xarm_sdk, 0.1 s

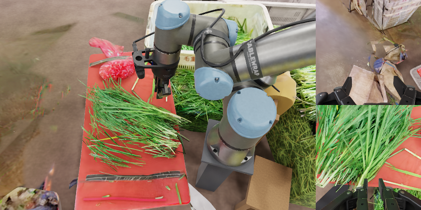R 269 -449 508, 12 2 -99, 47 -88 4, 25. L 369 411 854, 49 -1 -87, -2 -100 -1, 87. Camera 150 -2 1120, 15 -54 -83, -96 -27 1
right.set_servo_cartesian([269.1, -449.0, 507.7, 178.0, -6.4, 28.4])
right.set_gripper_position(246)
left.set_servo_cartesian([369.2, 410.6, 854.1, -179.6, -29.2, -1.4])
left.set_gripper_position(847)

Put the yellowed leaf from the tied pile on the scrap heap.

right.set_servo_cartesian([307.0, -380.5, 508.9, 177.7, -7.9, 29.9])
right.set_gripper_position(241)
